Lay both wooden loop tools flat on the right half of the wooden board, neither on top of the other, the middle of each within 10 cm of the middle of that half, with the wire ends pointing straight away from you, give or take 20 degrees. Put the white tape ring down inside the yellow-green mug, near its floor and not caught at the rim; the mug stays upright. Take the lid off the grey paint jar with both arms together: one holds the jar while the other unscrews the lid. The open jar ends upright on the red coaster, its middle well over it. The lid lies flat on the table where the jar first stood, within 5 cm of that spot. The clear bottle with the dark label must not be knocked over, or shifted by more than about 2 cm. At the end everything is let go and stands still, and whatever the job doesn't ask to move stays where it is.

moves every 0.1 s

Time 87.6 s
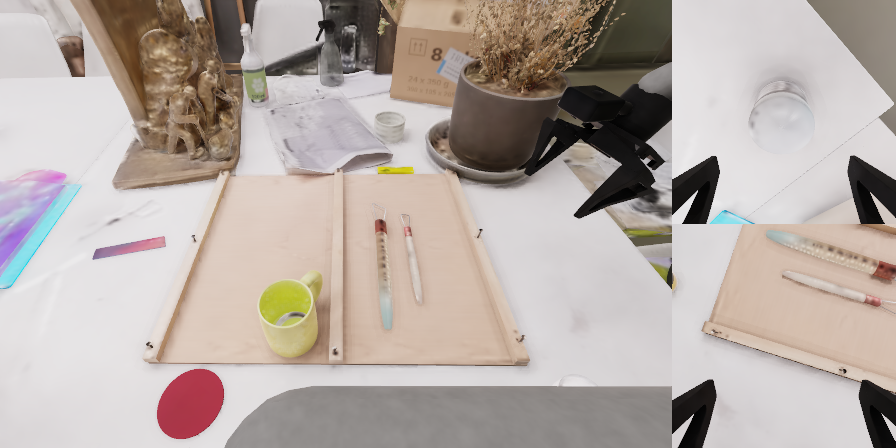C546 R569577333449585485471500596089e599499259 L366601280500600498429499429082e416508240

R498498501 L499497506
R499498501 L499497506
L499497506
L499498504
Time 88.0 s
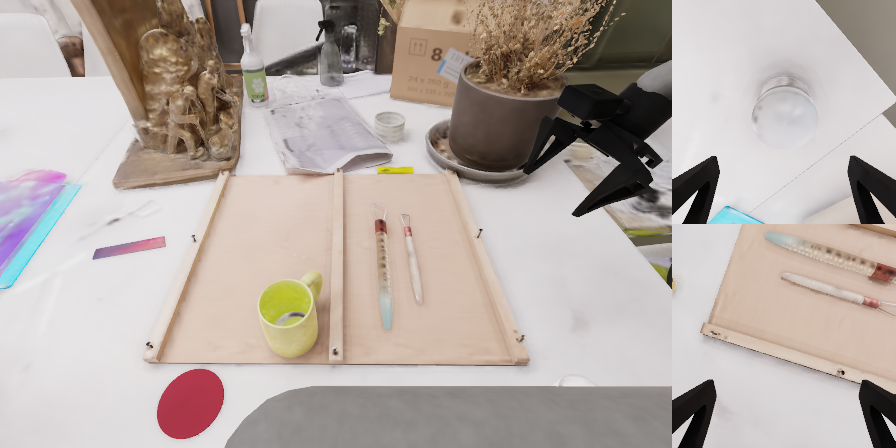C546 R569576333449584485471500596089e599499259 L366600282500600499429499429082e416508241

L500499502
hold
hold
L500507501
L500515500
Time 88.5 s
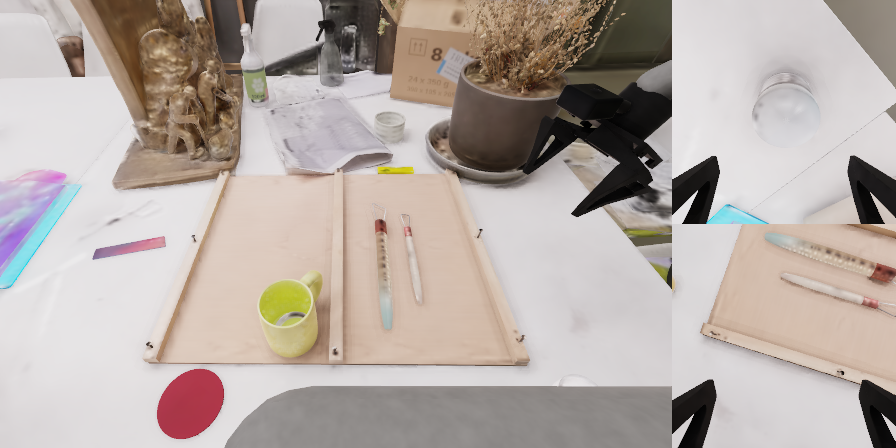C546 R569576333448584485471500596089e599499259 L365602282499600500429500429082e415509241

L501521498
L501521497
L501516496
L501513497
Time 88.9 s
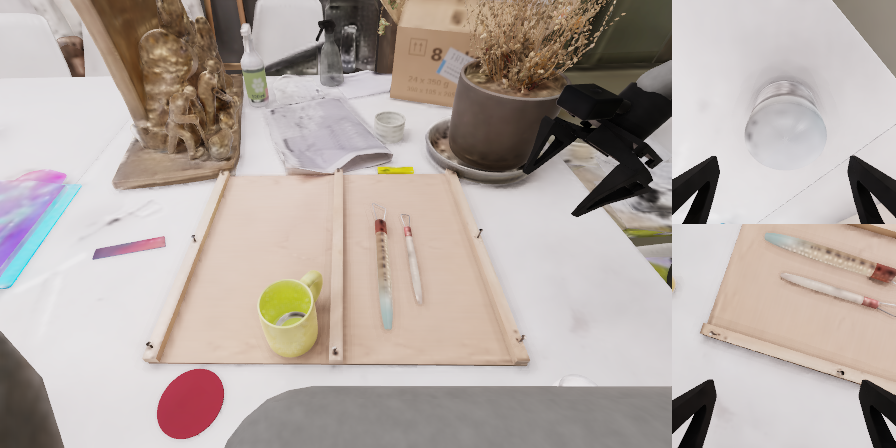C546 R569576333448584485471500596089e599499259 L365609282499600500429499430082e415511245

L500511498
L501510497
L501508498
L501507498
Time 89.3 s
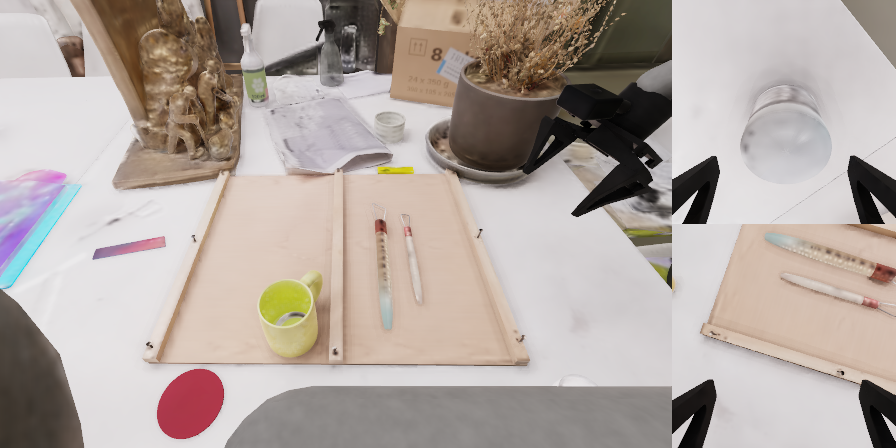C546 R569576333448584485471500596089e599499259 L365612282499600500429499430082e414512246

L501507497
L501506497
L501506497
L501506498
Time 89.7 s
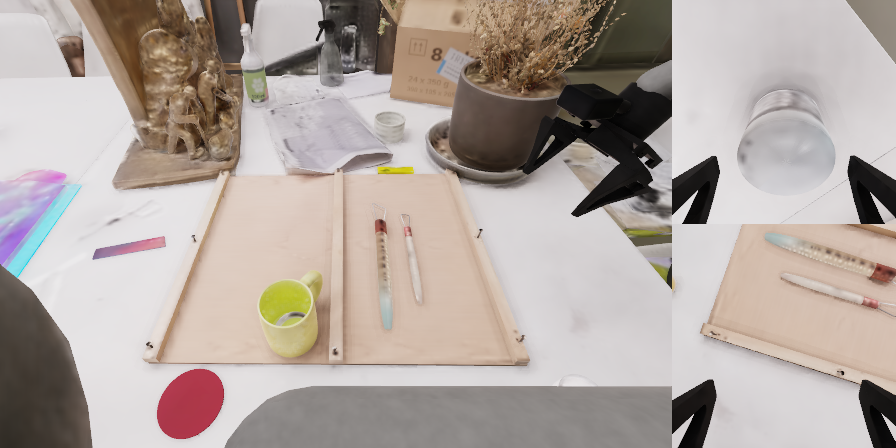C546 R569576333448584485471500596089e599499259 L365614282499600500429499430082e414513247

L501505498
L500502497
L500500498
L500500497
